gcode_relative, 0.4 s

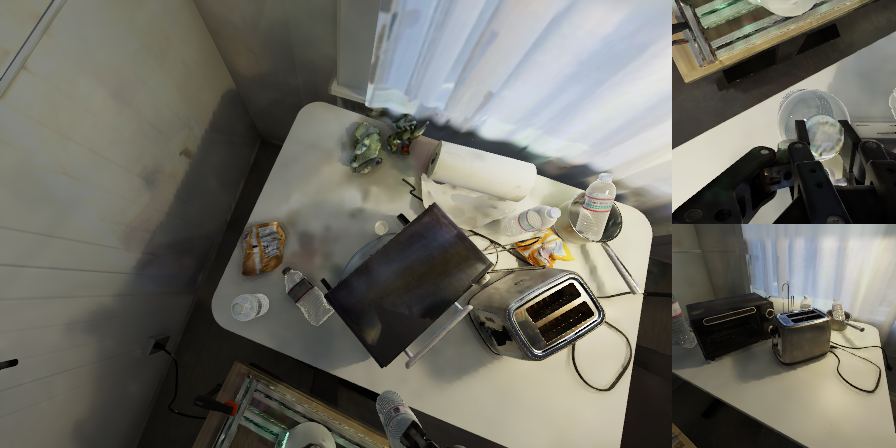R 240 -101 355, -22 13 -97, 39 92 4, 27. Camera 415 122 898, 19 10 -98, 43 -90 -1

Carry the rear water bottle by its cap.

G91 G1 X2.7 Y2.0 Z-47.2 A-0.2 B0.0 C0.1 S0.0
